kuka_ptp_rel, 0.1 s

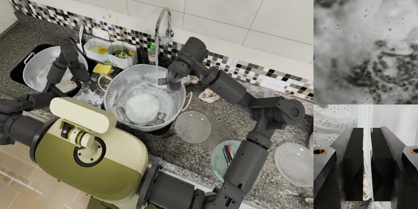R joints 21 81 20 -87 86 97 -37, 434 -89 340, 44 22 -87, 78 38 49, 5. L joints -126 -79 111 -110 -34 139 -40, 409 414 82, -2 -1 -100, 4 -100 1, 78. Camera -111 -251 1088, 49 20 -85, 38 -92 0

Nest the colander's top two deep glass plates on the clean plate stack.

R: PTP_REL {A1 -0.39, A2 -0.65, A3 0.14, A4 0.14, A5 -0.47, A6 0.25, A7 0.61}
R: GRIP(0.0)
